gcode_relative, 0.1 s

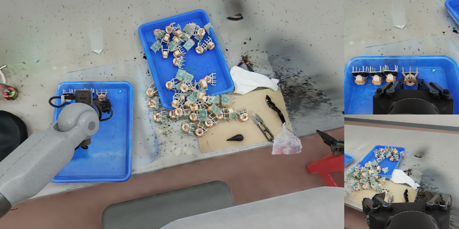R 290 -451 234, 74 31 -60, 37 -93 -2, 89. L 574 137 20, 56 -12 -82, -21 -98 0, 26. Camera 111 6 1116, 31 -7 -95, -22 -98 0

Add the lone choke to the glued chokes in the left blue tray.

T2 G91 G1 X0.0 Y0.0 Z0.0 A0.0 B0.0 C0.0 S15.3
